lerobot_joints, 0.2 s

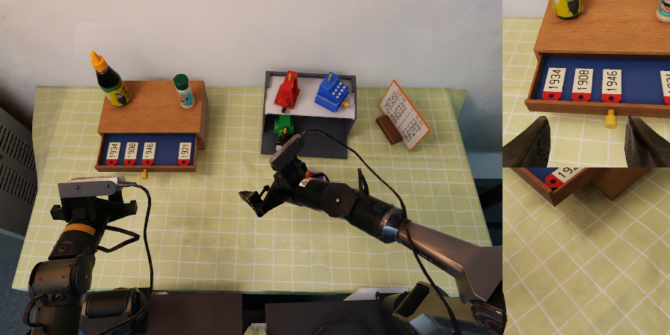R joints 42 84 -45 58 8 -55, 260 11 173, 42 63 -65, 75 -65 -15, 98. L joints 3 31 -28 -1 33 1, 215 316 246, 83 11 -55, 9 -99 -6, 41. Camera -13 19 861, 40 2 -91, 2 -100 -1
{"right_j1.pos": 42.4, "right_j2.pos": 83.9, "right_j3.pos": -44.9, "right_j4.pos": 58.4, "right_j5.pos": 8.5, "right_j6.pos": -55.3, "right_grip.pos": 99, "left_j1.pos": 3.3, "left_j2.pos": 31.3, "left_j3.pos": -28.0, "left_j4.pos": -0.9, "left_j5.pos": 33.3, "left_j6.pos": 1.2, "left_grip.pos": 41}

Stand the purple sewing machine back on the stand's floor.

{"right_j1.pos": 52.6, "right_j2.pos": 86.8, "right_j3.pos": -42.5, "right_j4.pos": 58.1, "right_j5.pos": -9.0, "right_j6.pos": -39.3, "right_grip.pos": 100, "left_j1.pos": 3.3, "left_j2.pos": 31.3, "left_j3.pos": -28.0, "left_j4.pos": -0.9, "left_j5.pos": 33.3, "left_j6.pos": 1.2, "left_grip.pos": 42}
